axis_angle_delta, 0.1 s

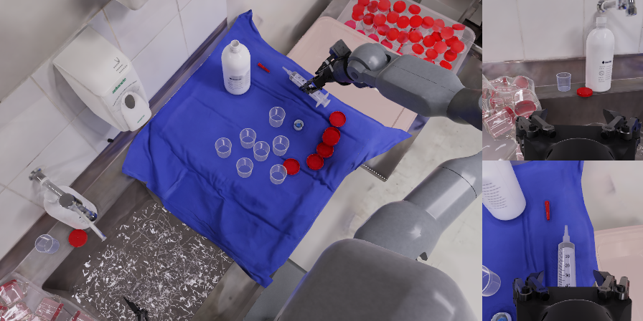R 394 -660 347, 49 -7 -87, -13 -99 0, 80. L 417 218 375, 95 -15 -29, -16 -99 -1, 89. Camera 148 26 1498, 21 -28 -94, -80 -60 0

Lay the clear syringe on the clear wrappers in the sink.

right position: 0.8 0.0 -1.1; gripper: 6.3
